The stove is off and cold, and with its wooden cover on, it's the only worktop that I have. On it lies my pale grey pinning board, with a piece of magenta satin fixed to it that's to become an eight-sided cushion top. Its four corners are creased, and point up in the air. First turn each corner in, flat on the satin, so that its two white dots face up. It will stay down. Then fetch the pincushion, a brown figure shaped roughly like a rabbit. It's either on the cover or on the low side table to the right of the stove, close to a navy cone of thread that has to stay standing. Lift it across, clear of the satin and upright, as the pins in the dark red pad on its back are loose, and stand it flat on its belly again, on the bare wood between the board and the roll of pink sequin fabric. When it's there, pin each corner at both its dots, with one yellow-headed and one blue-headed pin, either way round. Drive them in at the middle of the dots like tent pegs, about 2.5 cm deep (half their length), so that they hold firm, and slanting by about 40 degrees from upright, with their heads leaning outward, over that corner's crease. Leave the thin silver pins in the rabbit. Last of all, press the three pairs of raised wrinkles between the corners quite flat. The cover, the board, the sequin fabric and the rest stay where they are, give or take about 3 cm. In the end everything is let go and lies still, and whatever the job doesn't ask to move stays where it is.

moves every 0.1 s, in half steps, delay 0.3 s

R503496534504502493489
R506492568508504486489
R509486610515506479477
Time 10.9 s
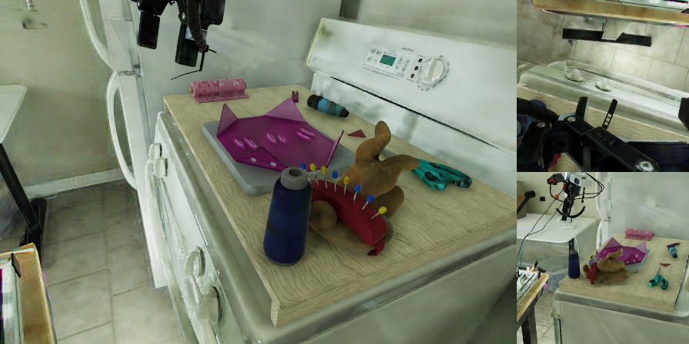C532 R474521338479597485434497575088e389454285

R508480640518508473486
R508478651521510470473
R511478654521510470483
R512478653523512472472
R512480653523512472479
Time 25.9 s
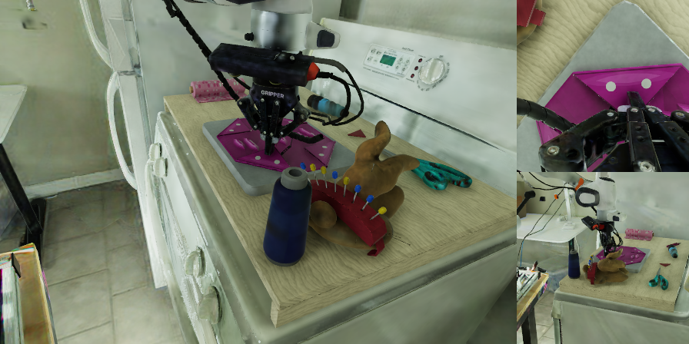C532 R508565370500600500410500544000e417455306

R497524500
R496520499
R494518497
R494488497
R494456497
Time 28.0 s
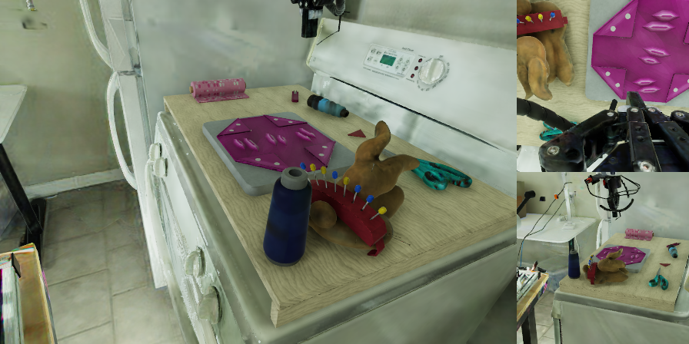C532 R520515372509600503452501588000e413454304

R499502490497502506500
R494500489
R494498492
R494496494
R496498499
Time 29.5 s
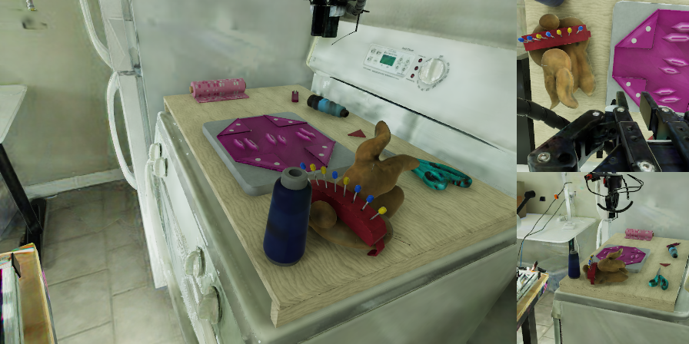C532 R524515360501600493452507588025e421456306

R562572418483478514540
R537546455492486509533
R520520480496490504524
R510500496500492500515
R506492500501492499506
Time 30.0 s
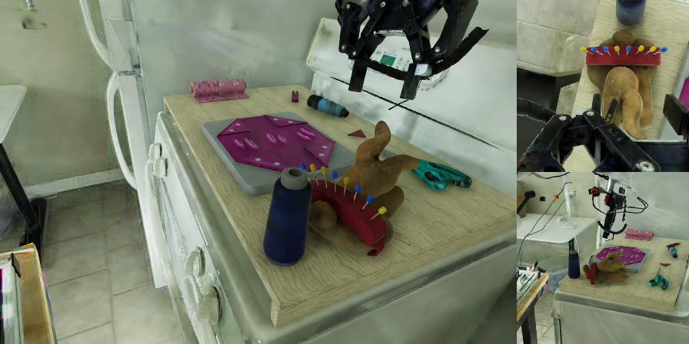C532 R538529337490596475438514577069e435461308

R504492501501494499500
R503494500
hold
hold
hold
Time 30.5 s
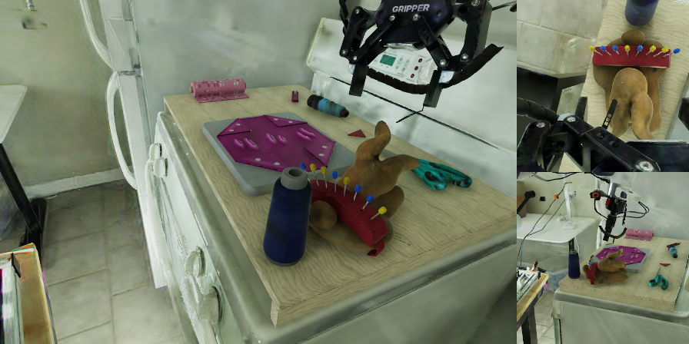C532 R540530336490596474436514576089e437462308

hold
hold
R500528500507498490500
R500554500514496483500
R496580499517496480500
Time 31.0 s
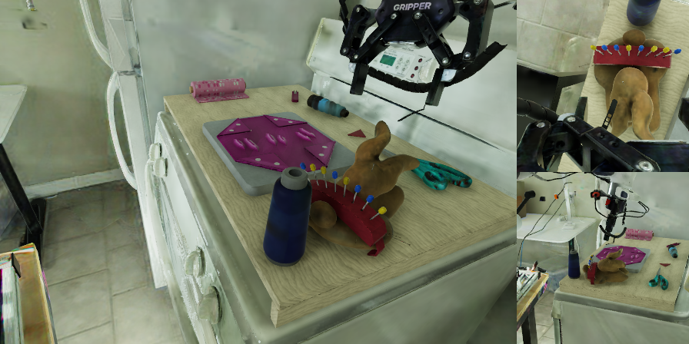C532 R540530336490596474435514575089e437462308

R484594496518498482500
R477598497516500487500
R475598497513502493500
R476586499510502496500
R482576501508504497500
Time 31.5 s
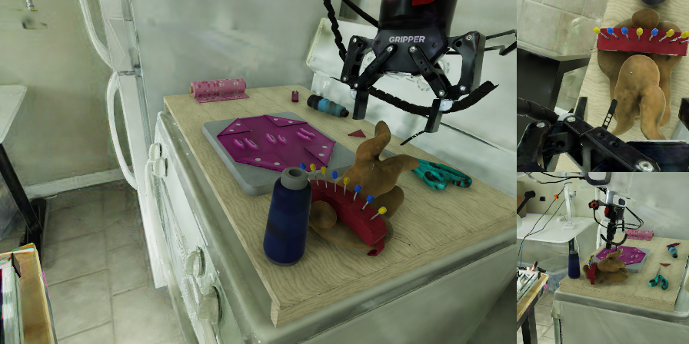C532 R543538336499598478434516574089e433460306

R486560503507504499500
R489550503507506499500
R493534501506506497500
R496522501506508497500
R497514503506508497500
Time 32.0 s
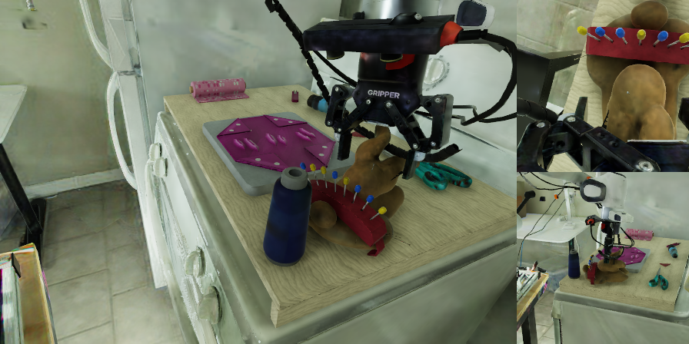C532 R541554336502598481433515572089e431459305

R499510501506508497500
R497508503504508499500
R497508503504508499500
R496506501504506499500
R499504501504504499500
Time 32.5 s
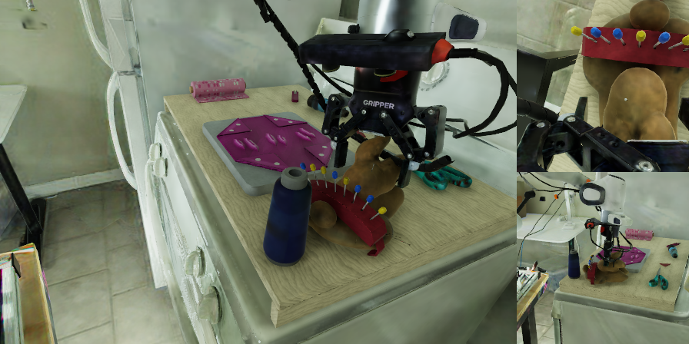C532 R540557336502598481433515572089e431459305

hold
R496498501
R496496501
R496496501
hold
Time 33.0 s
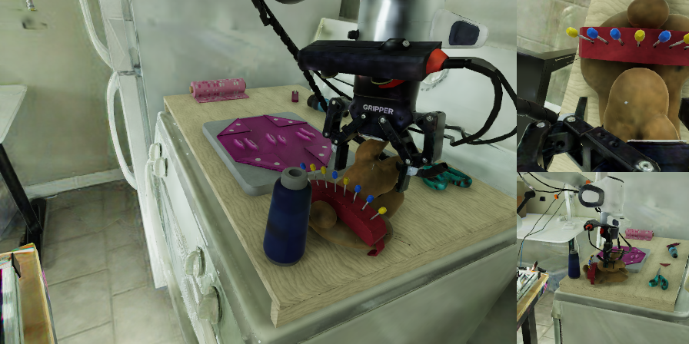C532 R540558336503599483435514575089e431459305

hold
hold
hold
hold
hold
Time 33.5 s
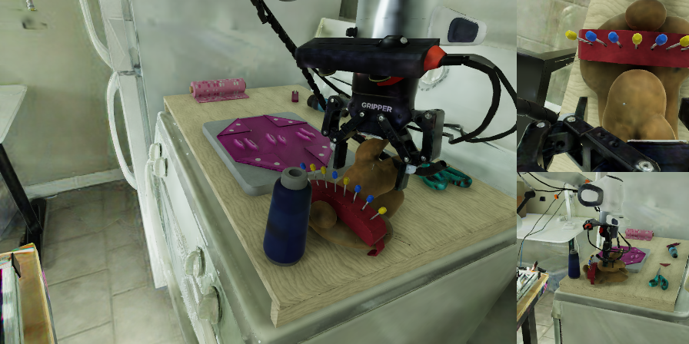C532 R540558336503599484435514575089e431459305

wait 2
R503500500500500500460
R503500500500500500460
R503500500500500500460
R501500501500500500460
R501500501500500500460
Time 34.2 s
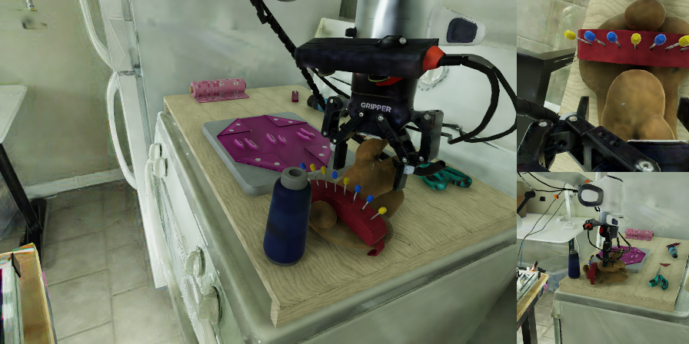C532 R540558336503599484435514575082e431459305

R501500501500500500460
R501502501499500501460
R501502501499500501460
R501502501499500501460
R503502500499500501460
